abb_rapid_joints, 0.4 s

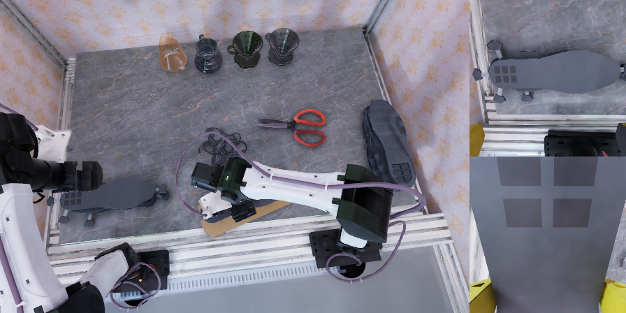R joints 64 104 76 -62 1 -42, 143 -10 80, 0 -1 -100, 96 29 0, 67. L joints 19 70 83 -89 0 19, 205 363 257, 22 7 -97, -4 -100 -8, 92. Camera -4 3 878, 33 -2 -94, -11 -99 -2
T_ROB_R: MoveAbsJ [64.4,104.3,75.9,-61.9,1.2,-42.5], vmax, fine, tool0;
T_ROB_R: g_MoveTo 66.6;
T_ROB_L: MoveAbsJ [19.5,70.3,83.3,-89.2,0.3,19.4], vmax, fine, tool0;
T_ROB_L: g_MoveTo 91.9;

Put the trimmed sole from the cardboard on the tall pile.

T_ROB_R: MoveAbsJ [59.1,101.9,75.4,-66.0,1.3,-39.4], vmax, fine, tool0;
T_ROB_R: g_MoveTo 26.2;
T_ROB_L: g_MoveTo 93.0;
